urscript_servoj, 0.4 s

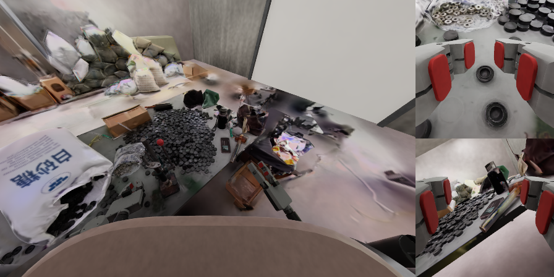R joints -100 88 -132 13 18 93 -155, 456 -307 132, 92 39 10, 38 -76 -53, 106. L joints -56 -64 145 -125 -110 -84 88, 357 489 56, 73 38 -57, 45 -89 -3, 35. Torso joints 94. Base. Camera 76 1 823, 66 1 -75, 0 -100 -1
servoj([-1.7376, 1.5308, -2.3081, 0.2286, 0.3190, 1.6199, -2.7128]) # right
rq_move(0) # right
servoj([-0.9692, -1.1188, 2.5242, -2.1808, -1.9174, -1.4692, 1.5380]) # left
rq_move(171) # left
set_torso([0.094])
set_base([0.000, 0.000, 0.0000])

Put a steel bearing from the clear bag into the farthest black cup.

servoj([-1.0119, -1.0894, 2.4970, -1.9305, -1.7804, -1.3786, 1.2705]) # left
rq_move(177) # left
